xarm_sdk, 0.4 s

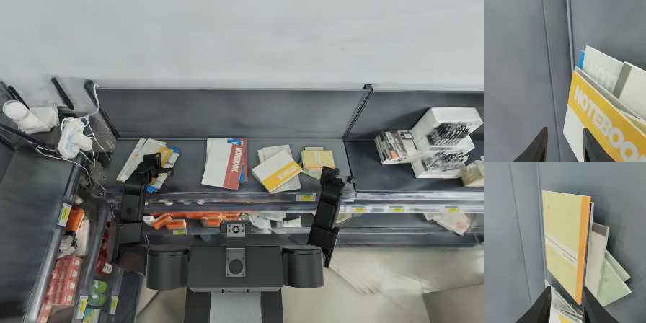R 474 -413 80, 83 1 -56, -56 0 -83, 26. L 518 349 116, 86 -20 -48, -46 11 -88, 29. Camera -149 4 1238, 50 -3 -87, -1 -100 3
right.set_servo_cartesian([473.8, -413.3, 79.8, -124.2, 0.3, -89.4])
right.set_gripper_position(220)
left.set_servo_cartesian([517.8, 349.0, 116.0, -118.5, 0.2, -103.0])
left.set_gripper_position(250)

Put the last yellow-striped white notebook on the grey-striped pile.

right.set_servo_cartesian([473.8, -413.3, 79.8, -124.1, 0.3, -89.3])
right.set_gripper_position(223)
left.set_servo_cartesian([530.4, 403.6, 92.1, -124.3, 0.3, -99.9])
left.set_gripper_position(259)
